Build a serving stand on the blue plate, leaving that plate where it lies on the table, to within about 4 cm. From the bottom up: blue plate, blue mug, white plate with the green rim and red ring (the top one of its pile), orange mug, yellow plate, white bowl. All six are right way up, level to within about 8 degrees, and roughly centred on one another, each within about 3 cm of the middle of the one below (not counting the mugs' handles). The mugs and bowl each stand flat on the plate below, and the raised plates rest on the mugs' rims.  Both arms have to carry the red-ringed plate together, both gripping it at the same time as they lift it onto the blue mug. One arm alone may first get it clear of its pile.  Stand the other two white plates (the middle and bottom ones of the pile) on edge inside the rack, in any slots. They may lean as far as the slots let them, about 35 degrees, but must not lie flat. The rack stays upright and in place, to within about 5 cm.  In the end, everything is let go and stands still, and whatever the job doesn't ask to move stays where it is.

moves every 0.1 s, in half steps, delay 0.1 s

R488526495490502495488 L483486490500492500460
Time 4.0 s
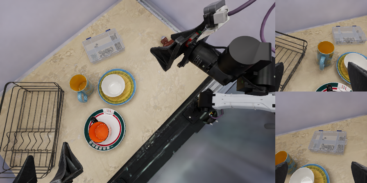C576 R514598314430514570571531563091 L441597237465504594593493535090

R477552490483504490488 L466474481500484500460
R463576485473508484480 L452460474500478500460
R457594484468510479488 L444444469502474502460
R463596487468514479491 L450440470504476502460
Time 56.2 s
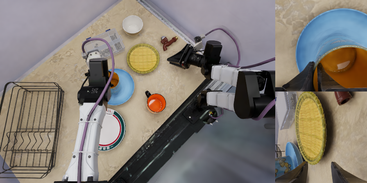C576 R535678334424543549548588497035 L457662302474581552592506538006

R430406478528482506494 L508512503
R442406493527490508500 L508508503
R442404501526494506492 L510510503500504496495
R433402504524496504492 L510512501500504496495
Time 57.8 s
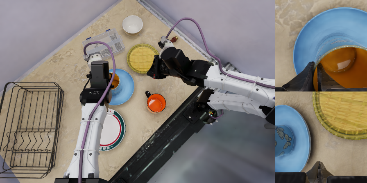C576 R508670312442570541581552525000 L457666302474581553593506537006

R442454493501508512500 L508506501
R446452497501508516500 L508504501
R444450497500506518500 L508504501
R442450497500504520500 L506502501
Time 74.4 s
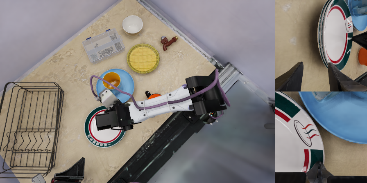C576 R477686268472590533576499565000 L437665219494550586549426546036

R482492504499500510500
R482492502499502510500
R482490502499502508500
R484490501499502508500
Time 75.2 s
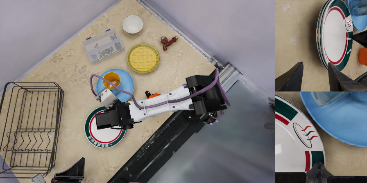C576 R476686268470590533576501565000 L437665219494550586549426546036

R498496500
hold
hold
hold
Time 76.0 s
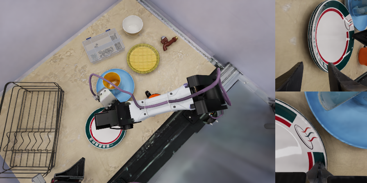C576 R474685268468589533576503565000 L437665219494550586549426546036

R515482511
R513490509
R506498503
R500504496
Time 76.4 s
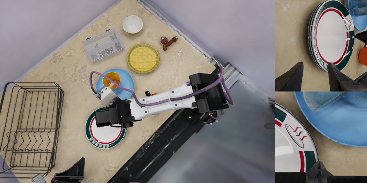C576 R477684270472590534576499565000 L437665219494550586549426546036

R499508494
R497512494497500506500
R493508493497500508500
R489502493497500508500
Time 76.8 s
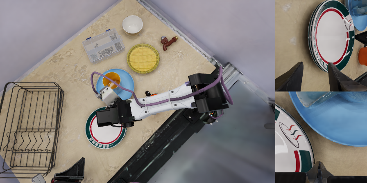C576 R478685271473590534576498565000 L437665219494550586549426546036

R487498493497500510500
R485496493497500510500
R485496493497500510500
R487496493497500508500
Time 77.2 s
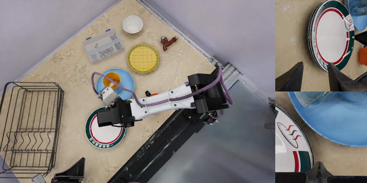C576 R478686271473590534576498565000 L437665219494550586549426546036

R489496493497500508500
R493496493
R496496496
R496494496
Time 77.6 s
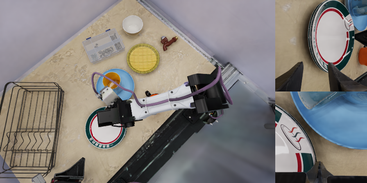C576 R477686270471590534576500565000 L437665219494550586549426546036

R496492496
R496492496
R496494496
R498498498
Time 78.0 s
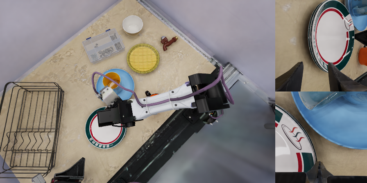C576 R477686270470589534576501565000 L437665219494550586549426546036

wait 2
R498490498
R498480498
R495474494
R493468491
R493478493
R498494496
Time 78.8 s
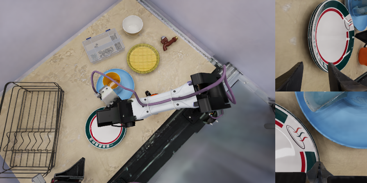C576 R476683270468589533576503565000 L437665219494550586549426546036

R504508496
R506514497
R506520497501500494500
R506526499501500494500
R506524499501500494500
R508526499501498494500
R510524499501498492500
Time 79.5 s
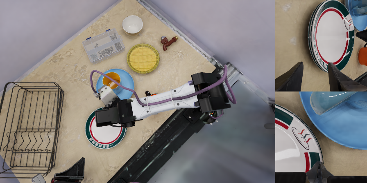C576 R474682270467588533576504564000 L437665219494550586549426546036

R510524499501498492500
R510522499501498492500
R510522499501500492500
R508522499501500492500
R508520499501500492500
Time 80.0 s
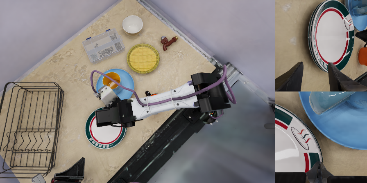C576 R475683270467588533576504564000 L437665219494550586549426546036

R508516499501498494500
R506510499
R508508499
R508508499
R508508499
R506508499
R506508499
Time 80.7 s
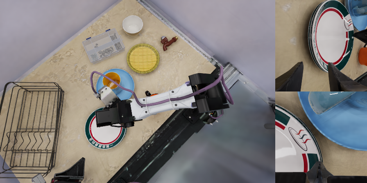C576 R475684270468589533576503564000 L437665219494550586549426546036

R508508499
R508506501
R508506501
R506506501
R506504501
R506504501
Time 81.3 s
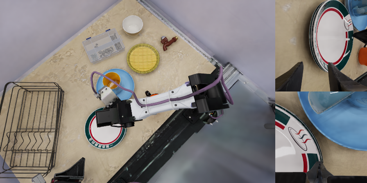C576 R475685270468589533576503565000 L437665219494550586549426546036

R504504500
R504504500
R502502500
R502502498
hold
R498498496
R493496491
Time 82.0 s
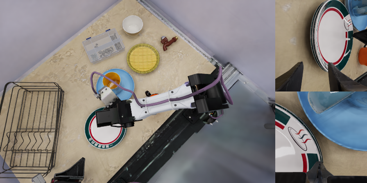C576 R475685270469589533576503565000 L437665219494550586549426546036

R489496487
R483496485
R478490480
R470486477497502506500
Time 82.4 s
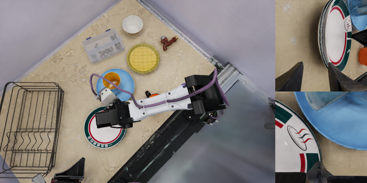C576 R477687270472590535576498565000 L437665219494550586549426546036

R464482475495502510500
R458480474495502514500
R456478476492504517500
R456476476492504517500
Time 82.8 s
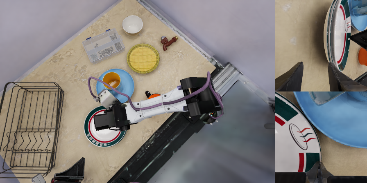C576 R478688269476590536575493566000 L437665219494550586549426546036

R456476478492504519500
R456476478492504519500
R456476478490504519500
R456478476490504519500
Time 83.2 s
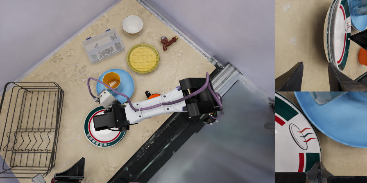C576 R478688269477590537575492566000 L437665219494550586549426546036

R458478478490504519500
R463480485492504517500
R476488494497502512500
R493494507
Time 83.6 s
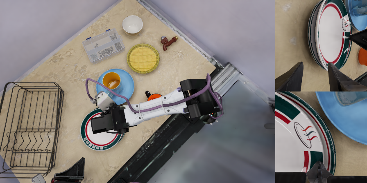C576 R472686265471590532576501566000 L437665219494550586549426546036

R501494514
R505494514
R507494515
R507494513
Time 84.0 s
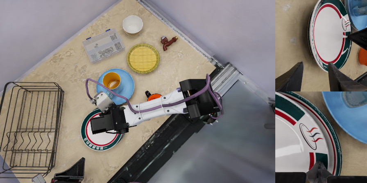C576 R471686264469590531576504565000 L437665219494550586549426546036

R507494513
R507494511
R505494508
R505494508
R505494506
R503496506
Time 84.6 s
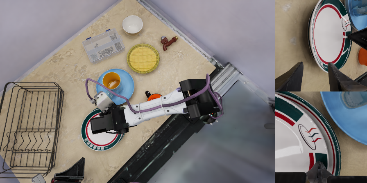C576 R471686264469589532576503565000 L437665219494550586549426546036

R504496504
R504496502
R502496500
R502496500
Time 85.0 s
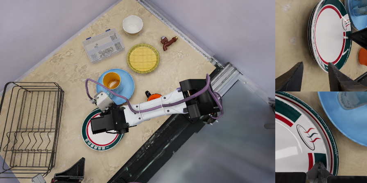C576 R471686265469589534576501565000 L437665219494550586549426546036

hold
hold
hold
hold
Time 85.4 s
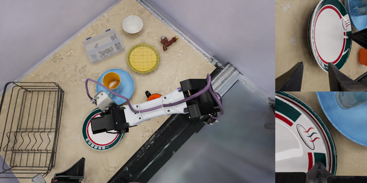C576 R472686265470589534576501566000 L437665219494550586549426546036

R496498498
R496498498
R496498498
R494500496
R491502491
R487504489
R483504487
R483504488
R483506490
R485510491
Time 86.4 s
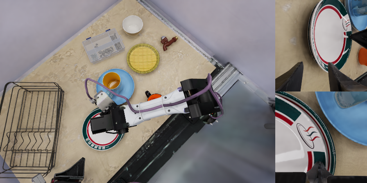C576 R472685265471589534576500566000 L437665219494550586549426546036

R485512493
R487510493
R489508493
R491502493
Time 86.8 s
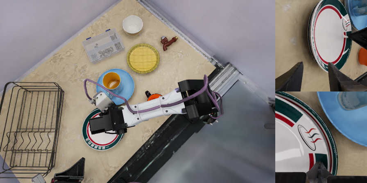C576 R471686265471590534576499565000 L437665219494550586549426546036

R493502493
R494500496
R494500496
R496498498
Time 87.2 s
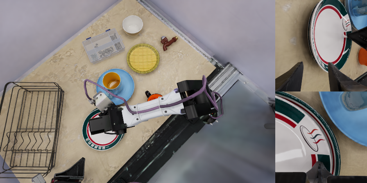C576 R471687265471589534576500565000 L437665219494550586549426546036

hold
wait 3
R500504498
R498508498
R498512498
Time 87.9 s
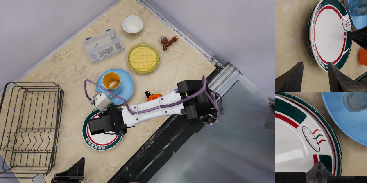C576 R470687264470589534576501565000 L437665219494550586549426546036

R498514498
R500512498
R502510500
R504508500
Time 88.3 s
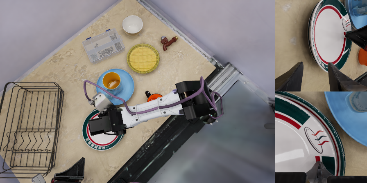C576 R469687264469589534576502565000 L437665219494550586549426546036

R504508502
R506506503
R506506503
R506506503
R506506503
R506506503
R506506503
R506506503
R506506503
R506506503
R504492502
R504478502
R509470509
R515462515
R522462524
R532462529
R528464526
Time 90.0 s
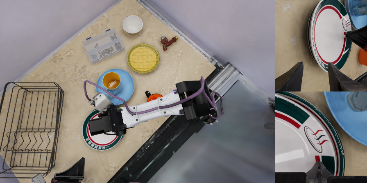C576 R470687264470589534576501565000 L437665219494550586549426546036

R520474522
R509486511
R505496506
R506500504
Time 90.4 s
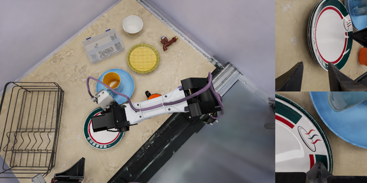C576 R472686267470589534577501564000 L437665219494550586549426546036

R507500507
R509498507
R511498507
R512500505
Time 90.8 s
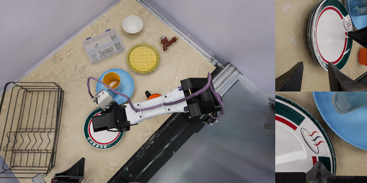C576 R471687266468589534576503564000 L437665219494550586549426546036

R508502501
R504504498
R501508494
R500508496
R500506498
R504506500
R504506500
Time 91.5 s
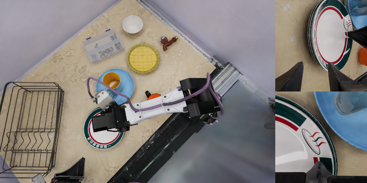C576 R471687266468589534576503564000 L437665219494550586549426546036

R504506500
R504506502
R504504502
R508504503
R508502501
R508502501
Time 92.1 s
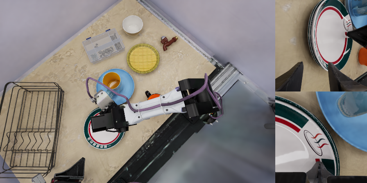C576 R470687266468589534576503564000 L437665219494550586549426546036

R508502501
R508502501
R508502501
R506488499
R504472498
R506460499
R502450500
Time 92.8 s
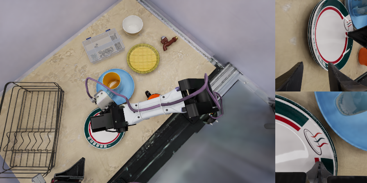C576 R471687266471589534576500565000 L437665219494550586549426546036

R500448504497502506500
R497446508497502510500
R495450510497502514500
R499450510497500514500
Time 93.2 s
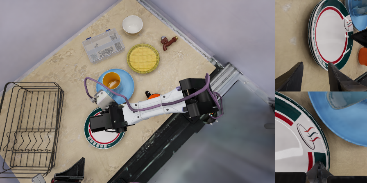C576 R474685267475590535575496566000 L437665219494550586549426546036

R501454514497502516500
R495458512496502518500
R487462507494502518500
R480462500494502520500
